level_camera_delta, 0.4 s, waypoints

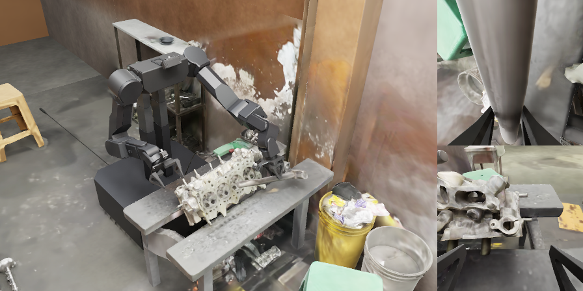R -200 1102 1338, 62 38 -69, -75 2 -66, 99. L 261 1112 1382, 32 90 -29, -52 43 74, 30. Camera 1219, 0 56 83, 100 0 0

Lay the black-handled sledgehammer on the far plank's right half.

L443489444494502497470
